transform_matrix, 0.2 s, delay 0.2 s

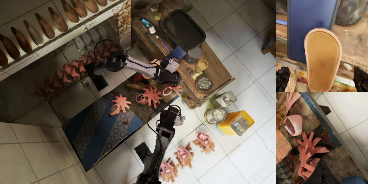R 232 -155 162, 35 32 -88, -51 -72 -47, 0. L 438 73 110, 69 30 -65, 37 -93 -3, 87. Camera 16 -180 1311, 13 19 -97, 84 -54 0
right matrix: 0.786 -0.508 0.352 0.232 -0.611 -0.722 0.324 -0.155 0.089 -0.470 -0.878 0.162; gripper: 0.000
left matrix: 0.614 0.375 0.694 0.438 0.224 -0.927 0.302 0.073 0.756 -0.030 -0.653 0.110; gripper: 0.087

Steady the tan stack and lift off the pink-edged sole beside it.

left matrix: 0.596 0.376 0.709 0.445 0.236 -0.927 0.293 0.074 0.768 -0.007 -0.641 0.113; gripper: 0.088
